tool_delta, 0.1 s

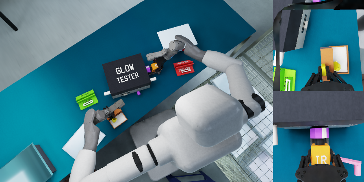R 140 1191 517, -41 90 -13, -31 0 95, 46. L -146 1163 197, 21 93 30, 58 13 -81, 10. Camera 1263, 1 96 27, 100 -1 0

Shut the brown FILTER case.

R500500500500500500484 L501515498508500505494
